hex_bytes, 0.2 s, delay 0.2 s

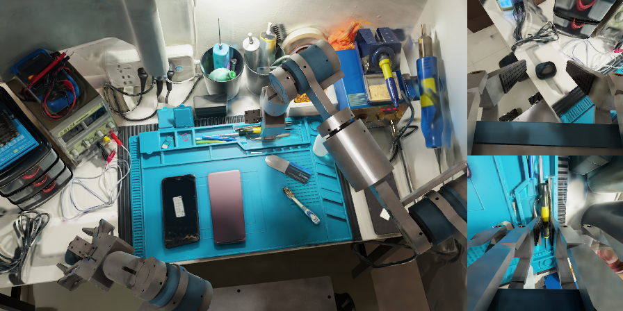R 74 976 529, -2 96 29, -4 -29 96, 14. L -319 933 232, -57 76 31, 48 0 88, 74. Camera 1000, 0 90 43, 100 0 0

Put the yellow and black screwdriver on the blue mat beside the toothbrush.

7F281A77F800800800FFF800800800800800800308
